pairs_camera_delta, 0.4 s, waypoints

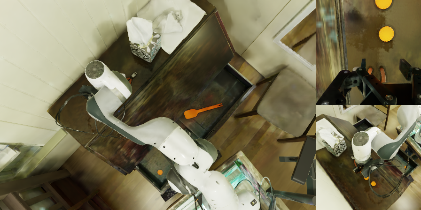R -223 -64 1165, -1 17 99, -74 -66 11, 64. Camera 1576, 0 -18 -98

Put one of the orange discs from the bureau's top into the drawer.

position x=-83 y=+76 z=-12 rotation rx=+1.3 ry=-1.6 rz=+0.3 grip=+1
